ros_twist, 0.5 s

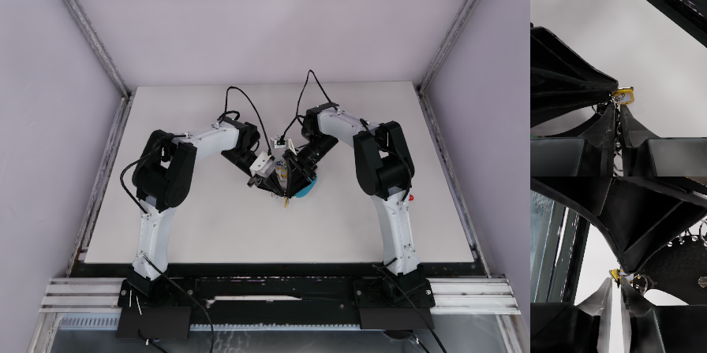R 268 -47 94, -56 73 -39, 74 23 -64, 3. L 266 -20 93, -54 -79 -30, -80 59 -11, 2. Camera -115 -1 853, 49 3 -87, 0 -100 -3

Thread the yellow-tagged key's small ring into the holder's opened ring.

right_twist: {linear: {x: 0.000, y: 0.001, z: 0.003}, angular: {x: 0.01, y: 0.05, z: -0.04}}
right_gripper: {position: 0.000}
left_twist: {linear: {x: 0.001, y: 0.000, z: 0.003}, angular: {x: 0.00, y: 0.00, z: 0.02}}
left_gripper: {position: 0.000}
